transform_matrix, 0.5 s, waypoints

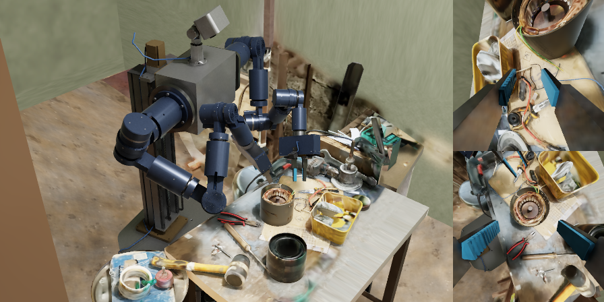R 396 -121 219, 24 35 -91, 83 -56 0, 81. L 475 48 112, 29 -57 -77, -89 13 -43, 36. Base. Head 5 58. Camera 950 -1453 1295, -38 73 -56, 89 46 0
right matrix: 0.512 0.826 0.235 0.396 0.749 -0.563 0.350 -0.121 0.421 -0.003 -0.907 0.219; gripper: 0.081
left matrix: -0.346 -0.892 0.290 0.475 -0.813 0.131 -0.567 0.048 0.468 -0.432 -0.771 0.112; gripper: 0.036
base: 0.000 0.000 0.000
head: 0.086 1.011

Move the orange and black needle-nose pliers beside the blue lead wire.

right matrix: 0.512 0.826 0.236 0.396 0.749 -0.564 0.349 -0.121 0.422 -0.002 -0.907 0.219; gripper: 0.080
left matrix: 0.223 -0.938 0.267 0.479 -0.850 -0.321 -0.418 0.058 0.478 -0.134 -0.868 0.084
base: 0.000 0.000 -0.001
head: 0.083 1.009
